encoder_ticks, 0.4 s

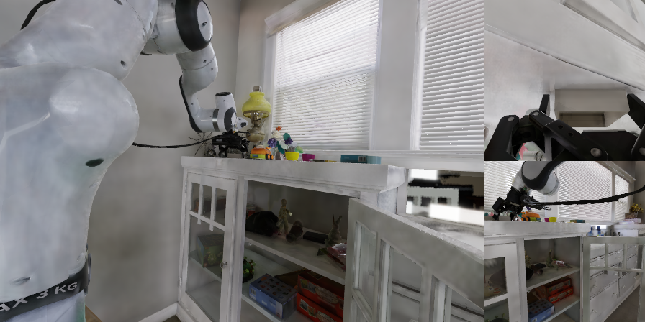R joints 15 24 3 -97 -3 163 1, 784 251 397, 63 21 -74, -32 95 -2, 88. Camera -65 -345 373, 84 55 0, 54 -84 6
2217,2324,2083,950,2011,3907,2063,88

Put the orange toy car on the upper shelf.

2215,2286,2086,936,2015,3883,2060,88
